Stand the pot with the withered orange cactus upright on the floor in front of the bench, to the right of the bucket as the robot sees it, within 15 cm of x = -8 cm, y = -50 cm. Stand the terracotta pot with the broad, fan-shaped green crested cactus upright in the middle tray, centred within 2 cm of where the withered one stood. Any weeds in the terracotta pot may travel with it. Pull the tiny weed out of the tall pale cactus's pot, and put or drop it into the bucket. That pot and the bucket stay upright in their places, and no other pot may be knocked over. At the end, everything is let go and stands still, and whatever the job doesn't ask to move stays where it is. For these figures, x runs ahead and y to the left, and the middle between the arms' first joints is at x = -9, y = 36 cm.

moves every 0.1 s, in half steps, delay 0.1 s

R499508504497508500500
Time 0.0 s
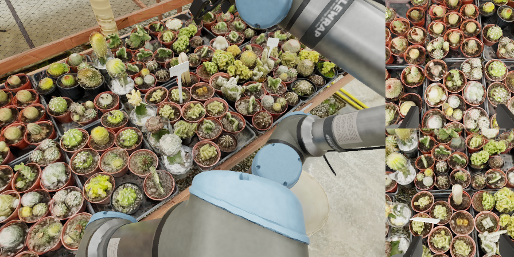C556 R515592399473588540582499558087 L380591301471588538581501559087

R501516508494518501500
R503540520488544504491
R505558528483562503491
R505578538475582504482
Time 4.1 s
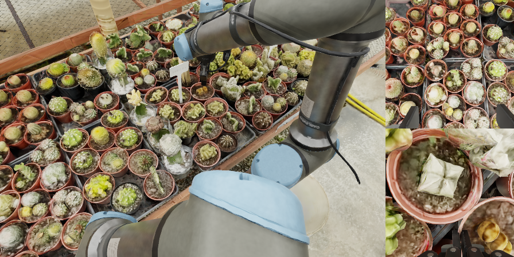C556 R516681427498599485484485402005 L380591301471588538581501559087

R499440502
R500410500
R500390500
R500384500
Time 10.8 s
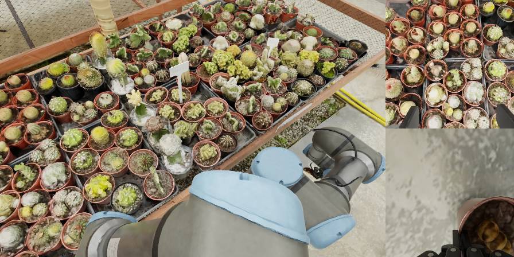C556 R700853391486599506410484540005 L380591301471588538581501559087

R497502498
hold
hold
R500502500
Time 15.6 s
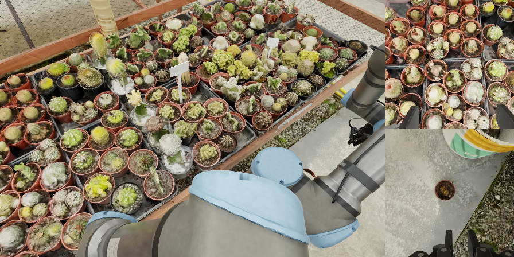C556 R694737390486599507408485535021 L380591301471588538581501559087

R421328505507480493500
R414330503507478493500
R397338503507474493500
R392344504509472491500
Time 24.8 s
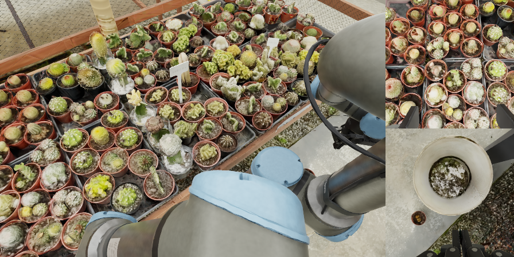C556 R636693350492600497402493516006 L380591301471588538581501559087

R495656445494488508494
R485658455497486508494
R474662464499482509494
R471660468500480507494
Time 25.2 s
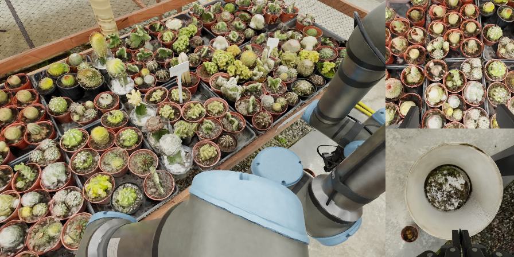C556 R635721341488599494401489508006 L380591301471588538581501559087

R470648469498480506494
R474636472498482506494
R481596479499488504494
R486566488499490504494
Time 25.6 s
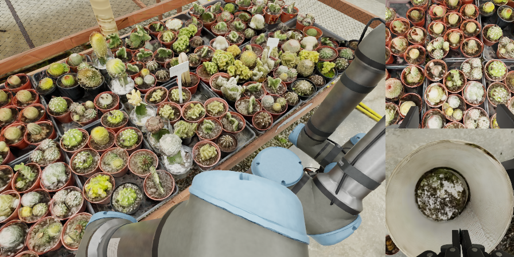C556 R630746337485599492401485497006 L380591301471588538581501559087

R493526495499496502536
R497514498499498502536
R500502500500500500535
R500502500500500500524
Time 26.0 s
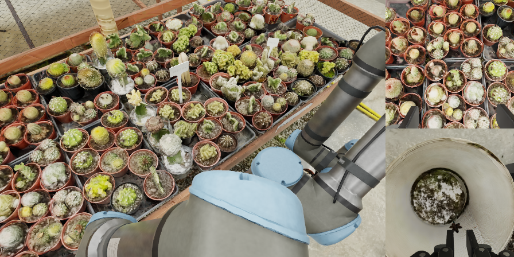C556 R629749336485598492401484495030 L380591301471588538581501559087

R500500500500500500512
hold
hold
hold
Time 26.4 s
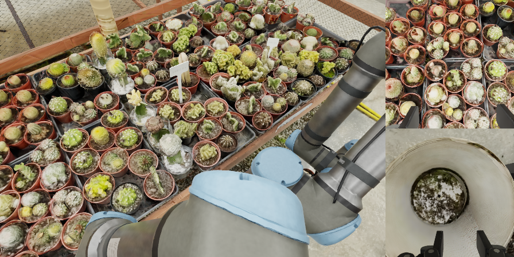C556 R629749336485598492401484495042 L380591301471588538581501559087

hold
hold
R502484501501502498500
R505470503
R512426511501506496500
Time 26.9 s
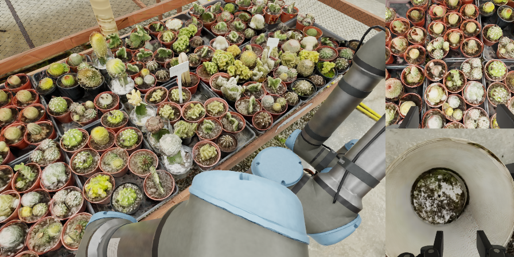C556 R629747336485599492401485495042 L380591301471588538581501559087

R517394517501510496500
R524352524502514494500
R528338527502514494500
R527326531502514494500
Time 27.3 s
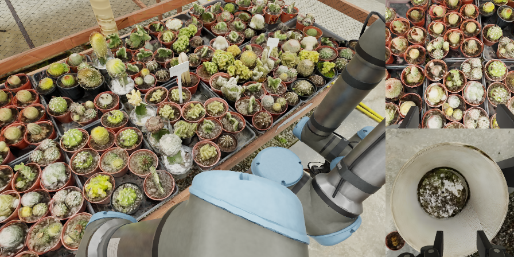C556 R633724340487599493401487502042 L380591301471588538581501559087

R526328533500514493500
R516328543502508494500
R508330552503502492500
R487338571505490493500
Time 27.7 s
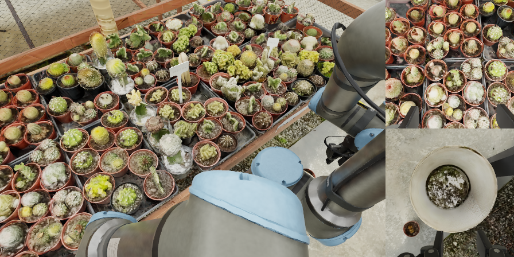C556 R636694347490599495401491508042 L380591301471588538581501559087

R473348584505484493500
R450366602503470495500
R439380611503464495500
R421400623503454495500
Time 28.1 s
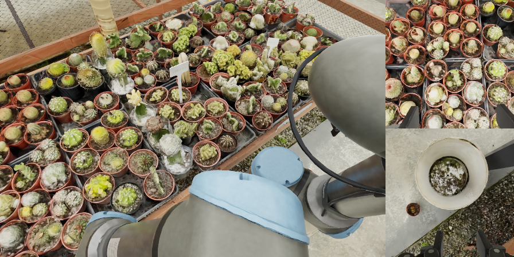C556 R629669363495600496401494492042 L380591301471588538581501559087

R414410625505452496500
R403422627505448496500
R401424626505448496500
R391434624505450496500
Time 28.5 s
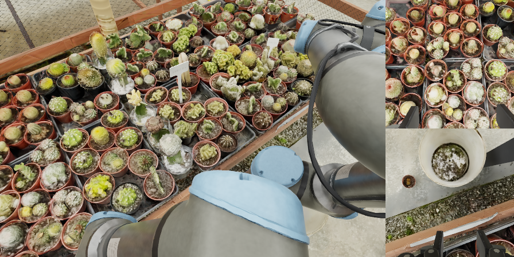C556 R612654386498600497408497462042 L380591301471588538581501559087

R386440620504452498500
R375454615504454498500
R370458612504454498500
R362470606504456498500
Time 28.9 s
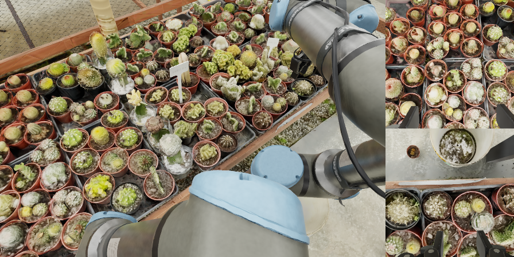C556 R591645407500600500423500436042 L380591301471588538581501559087

R357476602504458498500
R353488594504462498500
R348494591506464499500
R344502586506466499500
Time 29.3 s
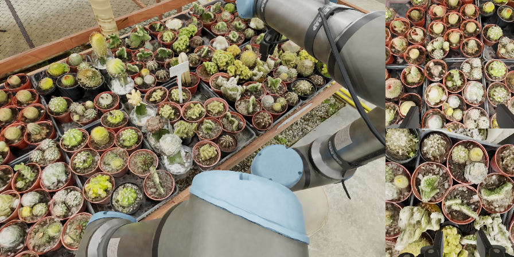C556 R565642425501600503441503419042 L380591301471588538581501559087

R342506585506468499500
R342506582504468498500
R342506582504468498500
R342506582504468498500
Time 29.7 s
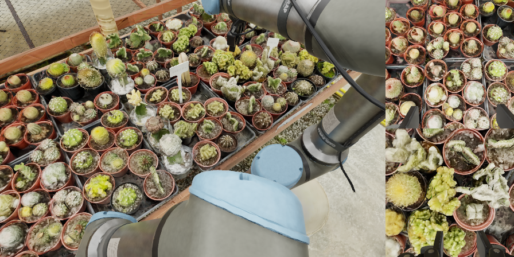C556 R536643439501600506459505409042 L380591301471588538581501559087

R342508582506468499500
R342508582504468498500
R340508581504468498500
R341508579504468498500
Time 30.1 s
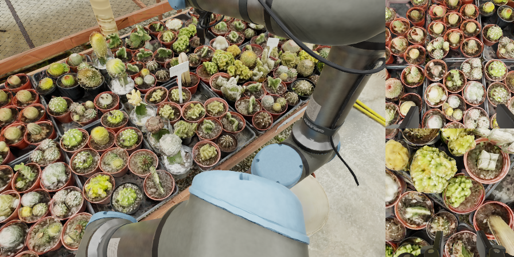C556 R508644454501600509478508403042 L380591301471588538581501559087

R341510579504468498500
R343510580504468498500
R343510580504468498500
R344510579504468498500
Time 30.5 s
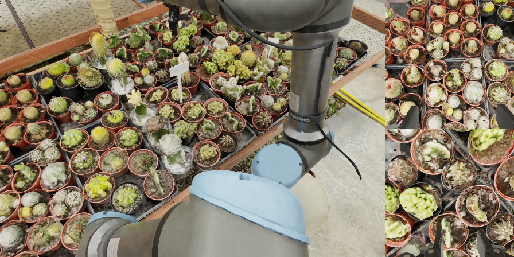C556 R480645469499599511497511401042 L380591301471588538581501559087

R341510579504468498500
R343524578503472500500
R345540574503476500500
R366560562501486498500
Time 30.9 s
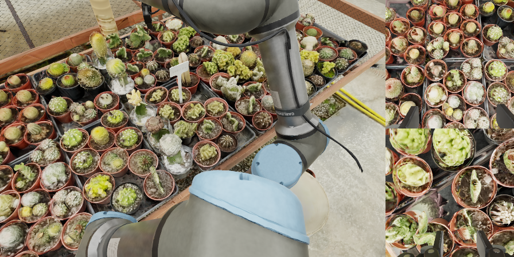C556 R452649483498599513515514402042 L380591301471588538581501559087

R383568552501492498500
R423558534
R448542522
R478518507
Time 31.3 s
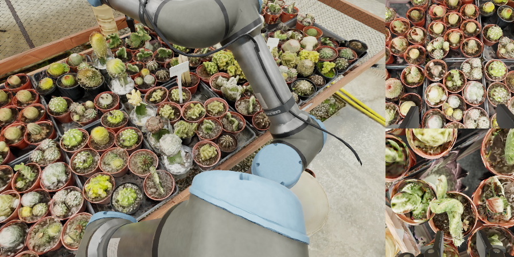C556 R435658491498599514519514403042 L380591301471588538581501559087

R489508502
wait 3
R499508502
R500516503500502500500
R501536508500506500500
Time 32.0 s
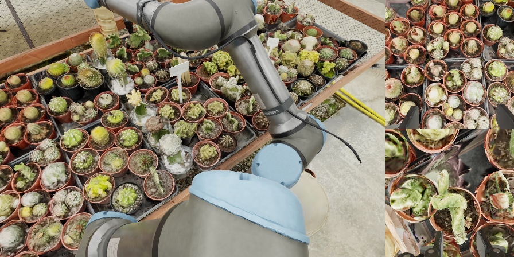C556 R434660491498599514518514403042 L380591301471588538581501559087

R505552511500508500500
R506560512
R505556511
R503542507
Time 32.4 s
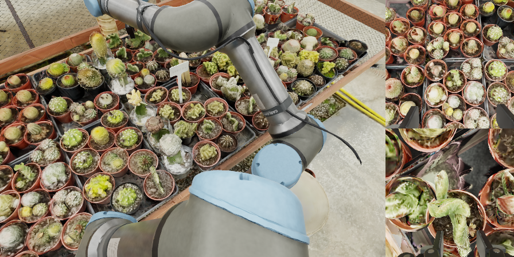C556 R434669493498599514515514402042 L380591301471588538581501559087

R501532506
R503518502500500500460
R503510502500500500460
R504504501500500500460
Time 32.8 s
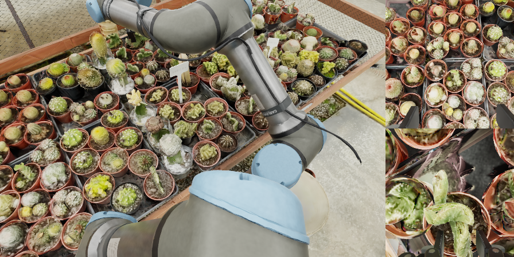C556 R434673493498599514515514402025 L380591301471588538581501559087

R503500502500500500474
R503500502500500500475
R503500502500500500475
R503490502500500500475
R503480502
R503458502
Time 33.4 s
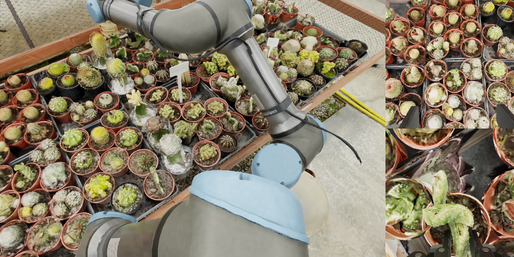C556 R434672493499599514515514402024 L380591301471588538581501559087

R500442503
R500412503
R500394503
R500388503
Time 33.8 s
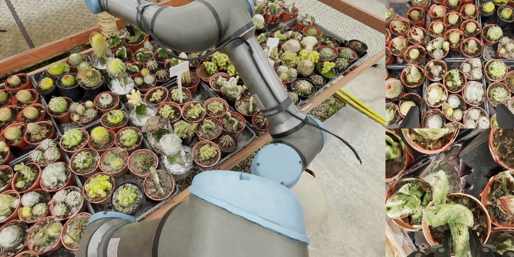C556 R434660493499599514515514402025 L380591301471588538581501559087

R500396503
R502426501
R502446501
R502478501
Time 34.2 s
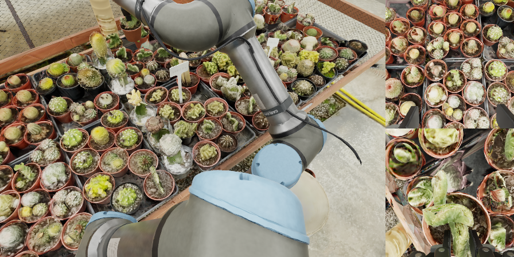C556 R434646493498599514515514402025 L380591301471588538581501559087

R500488503
R502500501
hold
R510490497
R517480493
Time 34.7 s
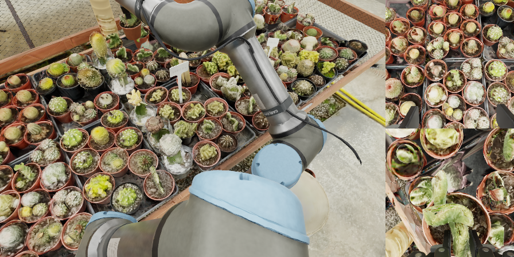C556 R435644493498599514515514402024 L380591301471588538581501559087

R548458480500498500490
R570442471500494500490
R608448454499482502490
R628466443500472503490
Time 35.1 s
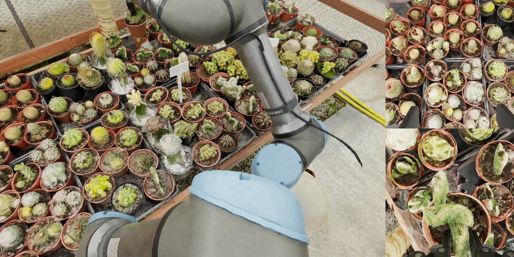C556 R446637489498599513519513403024 L380591301471588538581501559087

R648484436502464501490
R648486436502462501490
R648490436500460500490
R649490434499462502490
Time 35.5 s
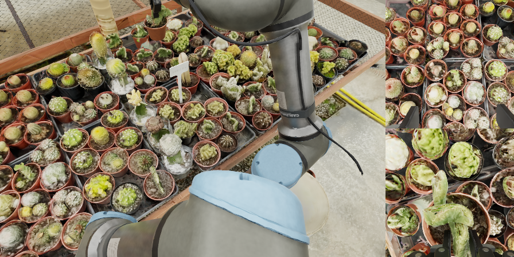C556 R473635477495599512541513410024 L380591301471588538581501559087

R649492434500462500490
R649492434502462501490
R646492432502460501490
R644492428502460501490
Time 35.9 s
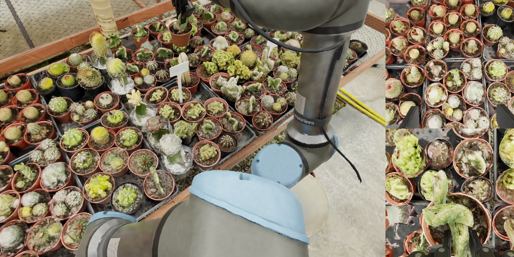C556 R499635465492599511562514422024 L380591301471588538581501559087

R624496404500460500490
R605500383500458500490
R558504355500462500490
R527508348502464501490
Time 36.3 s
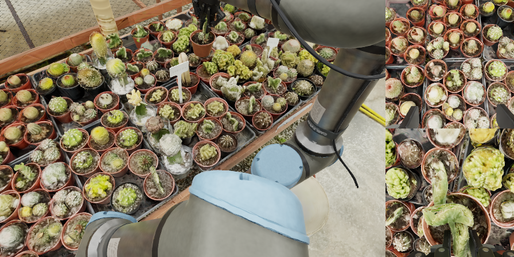C556 R519635445490599508579513440024 L380591301471588538581501559087

R490512344502470501490
R480512351500472503490
R479534385500480500490
R484556415500486500490
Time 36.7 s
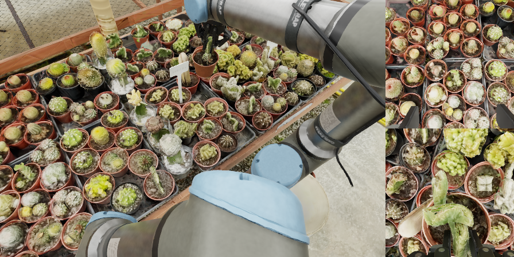C556 R517638419488599506588514455024 L380591301471588538581501559087

R492590460500492500490
R495604479
R500606497
R501596498
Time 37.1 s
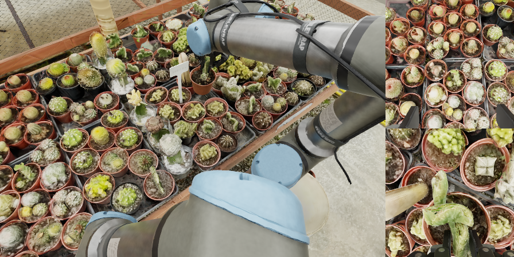C556 R516655413487599506590514458024 L380591301471588538581501559087

R500582500
R500578500
R498558499
R500544497
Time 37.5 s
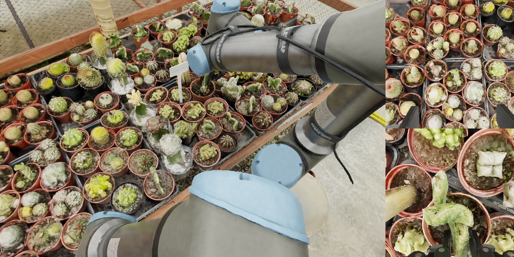C556 R516669414488599506590514458024 L380591301471588538581501559087

R500524497
R501520498
R500510500
R498506499
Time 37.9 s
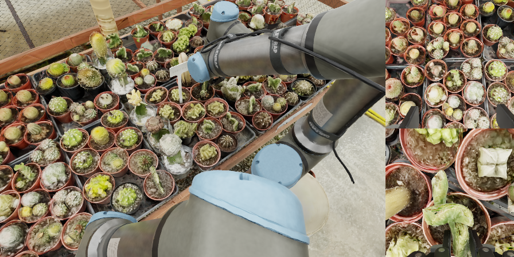C556 R516672414487599506590514458024 L380591301471588538581501559087

hold
hold
hold
R498500499500500500523
R500500500500500500523
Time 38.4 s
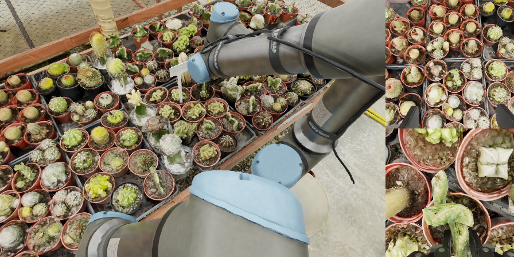C556 R516673414487599506590514458024 L380591301471588538581501559087

R500500500500500500523
R500500500500500500516
R503486500
R504470498
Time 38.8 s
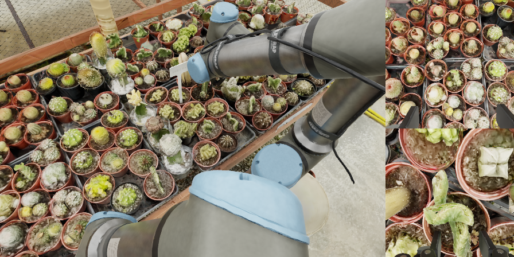C556 R516672413488599506590514458047 L380591301471588538581501559087

R511428495
R513396495
R516372494
R515372493
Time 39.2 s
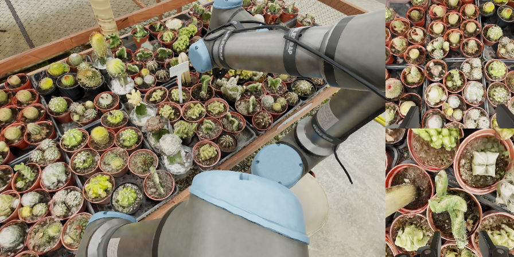C556 R518657412488599506590514458047 L380591301471588538581501559087

R512402496
R508432499
R504472501
R503486500
